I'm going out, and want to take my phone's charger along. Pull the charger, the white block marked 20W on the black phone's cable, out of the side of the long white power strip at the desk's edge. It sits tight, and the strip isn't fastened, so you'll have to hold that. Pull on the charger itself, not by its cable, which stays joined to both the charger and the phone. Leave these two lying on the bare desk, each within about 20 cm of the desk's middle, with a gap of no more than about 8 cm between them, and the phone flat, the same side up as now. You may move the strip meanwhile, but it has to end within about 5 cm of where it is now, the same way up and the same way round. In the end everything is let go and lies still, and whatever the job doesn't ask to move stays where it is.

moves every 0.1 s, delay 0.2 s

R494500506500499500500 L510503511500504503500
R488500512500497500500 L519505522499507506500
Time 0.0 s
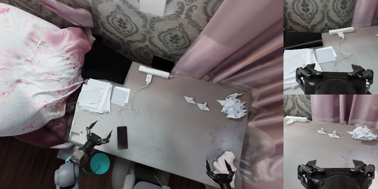C580 R607721196502559581600500497103e565673055 L446717245541557572586502450103e421687103

R488499512501497500500 L517502520500506505500e467504528
R487499513501497500500e519496501 L517502520500506505494e466502530
R484500517501496500500e525496502 L521507522499508506494
R479500519501495500500 L525506528500509507495
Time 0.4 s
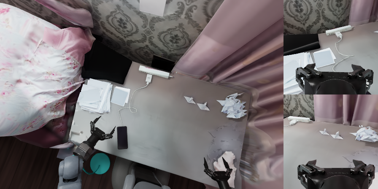C580 R603722200500559581600500500103e568674057 L453719253542561567581508442103e409688114

R485499513501497500500 L516505518499506505500e439467544
R485498514501496500494 L515509515498507506500e446462551
R484499517500496500494e526501508 L519510521499508507500
R481499520501495500495e531501510 L522508527500509508500
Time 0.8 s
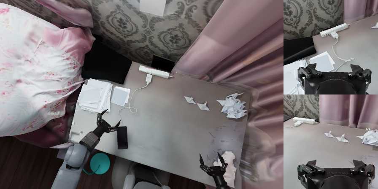C580 R596722206495558581600501505102e576675059 L461721262544564563574513434098e389679134

R485500513500496500500 L515505518499505505500e474470555
R486500513501497500500 L514505519499505506493e481470556
R483500516501496500500 L520507523499508507493
R480500519501495500500e529502515 L521505530500509508494
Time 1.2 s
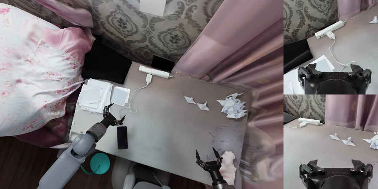C580 R590722212491557582599501510098e585676062 L469723270544569558566519427097e377668159

R488500514e529495511 L512503522500505505500e498478548
R487501513500497500494 L512502522501505506500e502479545
R484501516500496500494 L519505525500508507500
R481500519501495500500e526505520 L521504531500509508500
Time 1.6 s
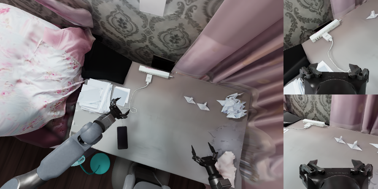C580 R584722218487557581599501515096e593677067 L477726279544573553556524421091e376659181

R488500513501497500500e525497515 L513501525500505505500
R487501512500497500500 L513501524500505506493
R484501516500496500500 L519504526500507507493
R481499520501495500500e524505525 L523503531500509507495
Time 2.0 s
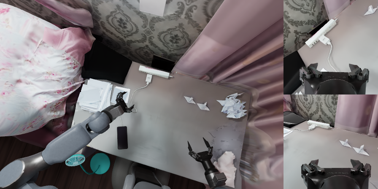C580 R578722224483556581598501520092e602679074 L485728288542577548546527415089e381653199

R488500514e525496519 L513501525501505505500
R488501513501497500494 L512502525501505506500
R484501516501496500494 L518506525499507507500
R482500519501496500500e519505528 L523503531500508507500
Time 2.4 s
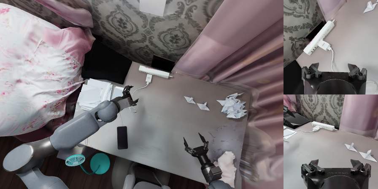C580 R572722230479555581597501525091e608680082 L492729296540580544536530412085e389649213

R488500513e521496523 L512502524501505505500
R488501513500497500500 L512504522500505505492
R484501516500496500500 L517506525499507507492e532488529
R482500520501495500500e512507530 L524504531500508507494e541484533
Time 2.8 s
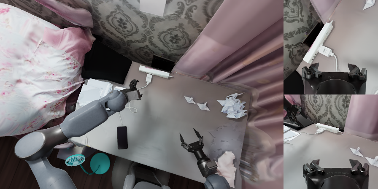C580 R565722236475555580596501530087e615682092 L500732305537585539523532408083e401645226

R488500514501497500500e516497523 L512501524501505505500
R490501514501497499494 L511503524500505506500
R484501516500496500494 L516506526499507507500
R482501519501496500500 L524504531500508507500
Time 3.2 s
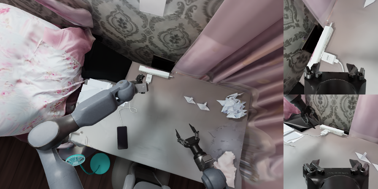C580 R559722243470554579594501535085e618684101 L507734314533588534510533406077e414642236

R488500514e511497523 L511502524500504505500
R486501514500497500500e514495527 L510505523500505506493
R485500518500495499500 L513507524500508508493e545490515
R484500518501496500500 L517506524500508508495e549491514
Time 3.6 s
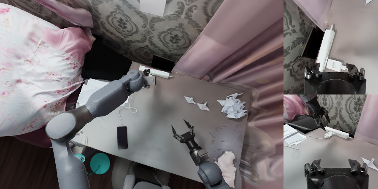C580 R553722249467553578592501539081e619687110 L515736323529591530498532405076e429639243

R491501513 L506502520500504505500
R491502510500498500494e508495519 L500502515500503505500
R491501510500497500494e512491522 L501504510500504505500
R493500510 L506503507500505504500
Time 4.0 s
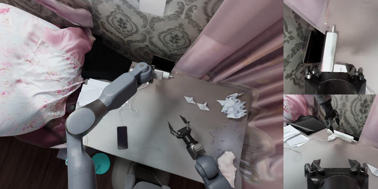C580 R547722254463552577590501543080e620688118 L520738330523593527486531406071e444638246

R494501508500498500500 L501503507500503503500
R494501507e507494514 L499502506500502503500
R497501506e510490514 L501503503500502502500
R497500505501499499500 L502503502500502502500
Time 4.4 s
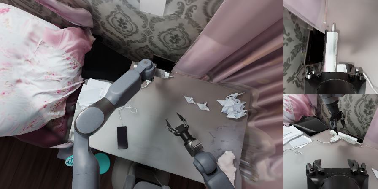C580 R544722257460552576589501546076e623687124 L522739332521594526480530407071e450638247

R497500505 L501504502500502502500
R497501505 L502503502500503502500
R497501504500499500500e507491511 L501503502
R499501502e509489509 L500502501
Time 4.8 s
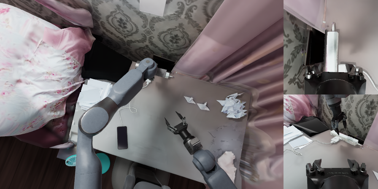C580 R542722259460551576588501547076e625685128 L523739333519595526476530408071e453638247

R503500502 L499502500
L499502499
L499502499
L500502499
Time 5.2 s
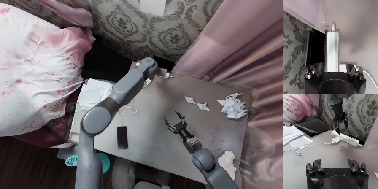C580 R542722260459552575588501547076e626683130 L524739333519595526475530408071e455638247

hold
hold
hold
hold
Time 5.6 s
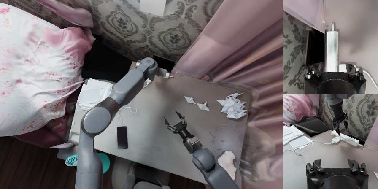C580 R542722260459552575588500547076e626683130 L523740333519595525475530408071e456639247

L501509503500500501494
L502517505500500501494
L501515503500500500495
L499512505500499500488
L500510507500499500489
L501512505500500500492
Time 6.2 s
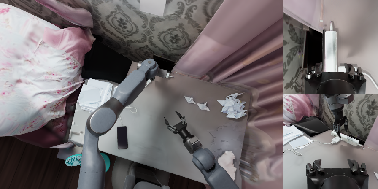C580 R542722260459552575588500547076e626683130 L524745335518595525475529408063e460643247

L499510505
L499508505
L500506504
L500506503
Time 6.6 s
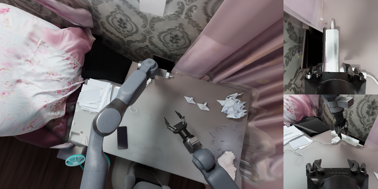C580 R542722260459552575588500547076e626683130 L525750336519595525474529408055e464646246

L499506503
L500506502
L500504502
L500502502500499501460
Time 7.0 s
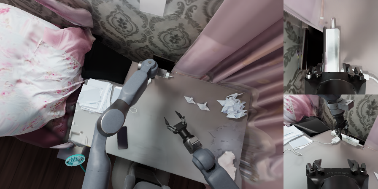C580 R542722260459552575588500547076e626683130 L525752337519595525474529408055e466648245

L499500501500499501460
L499500501500500500460e498504499
L499500501500500500472
L499500500500499499472
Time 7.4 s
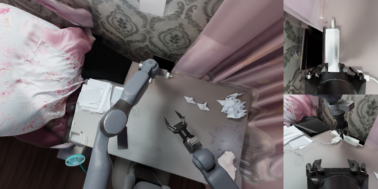C580 R542722260459552575588500547076e626683130 L526752337518595525474529408029e468649245

L499500500500500500472
hold
hold
hold
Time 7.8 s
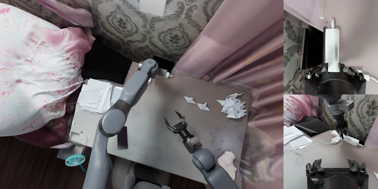C580 R542722260459552575588500547076e626683130 L525752337518595525474529408029e467650245

hold
R497502503 L499492497
R494504507 L498483494
R489507511 L500477488499496499490
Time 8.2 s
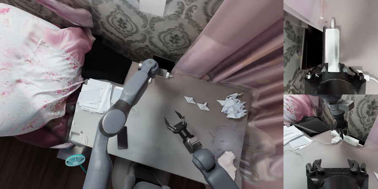C580 R542722260459552575588501547076e626683131 L525752336518595525475529408029e465648245

R488509514e497503521 L504475484498493499474
R487510515e498501523 L507482477495489498476
R488509516 L508487474493485498477
R486510515 L505490474493483499477
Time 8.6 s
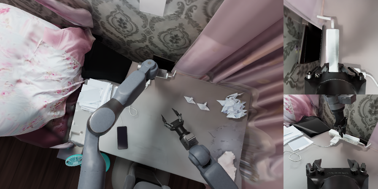C580 R538725264459552575588501547076e624686136 L523747331515596523483526405024e458644246

R487510515 L504490474493483499478
R488510515e494502521 L505490475493483498490
R488510515e495499522 L503491476494483499490
R489509514 L496489481495483501490e533431499
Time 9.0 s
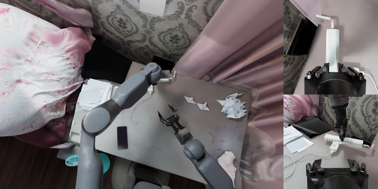C580 R533729270459552575588501547076e620688143 L524745319512598515508514401023e455640247

R489508512 L492489483495483502490e530443496
R492506510 L490490487497485502490e525457494
R496503506e501495511 L494492496500493502490
R497503505500500499495e503493511 L499494496499496501490
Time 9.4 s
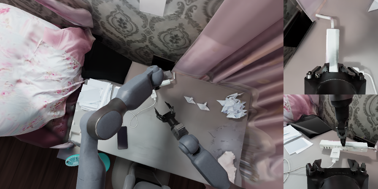C580 R528732275459552575588501547076e618689150 L524744310511599508529504404023e463622247

R497503505500499499495 L502495494498494499490
R495503505 L502494495499495499490
R496502504 L501494497499496500490
R495502503 L502494496499496500490e511489496
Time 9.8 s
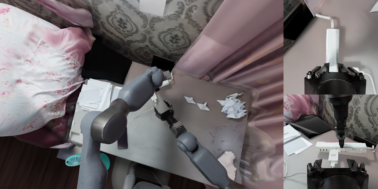C580 R527734278459552575588500548071e618688154 L523743307510599506538502408023e468616245

R495502503e502494509 L502494497499496500490
R496502503e503492510 L501494498500497500490
R498501503 L501495498500497500490
R500501502 L502495499
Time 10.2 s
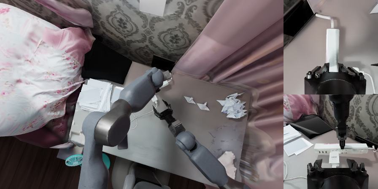C580 R525734279459552575588500548071e618687156 L522743304509600504544500410023e470613244

L502495502
L502495503
L503495503
L503496502
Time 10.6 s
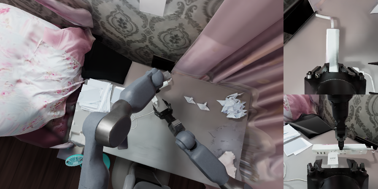C580 R525735280459552575588500548071e618686157 L522743303509600504545500411023e471612244

L502497501
hold
hold
hold
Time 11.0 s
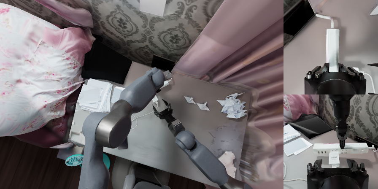C580 R525735280459552575588500548071e618687158 L523742304509599505545500411023e471612244

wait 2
R496511506 L500508500
R493522512 L499515500
R493532514500501500491 L499519499
R495535516500502500491 L499518499
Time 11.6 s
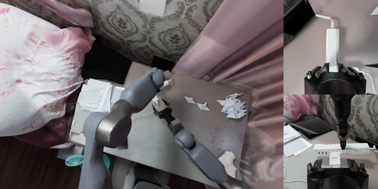C580 R523738282458551575588501548071e615688159 L523744304509599505545500411023e471613244

R497527510499501499494 L501511501
R498523508499500499495 L500508501
R497521511 L500507501
R498519509 L500506500e507502499
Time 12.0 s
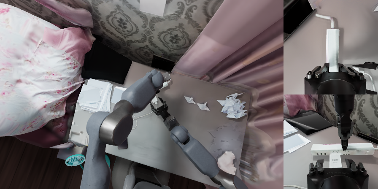C580 R521748287459551576588500547062e610691163 L523749304509600504545500411023e473617245

R500513505 L500505500e507501499
R501506503500501500460
R500502501500501500460
R501501500500500500460
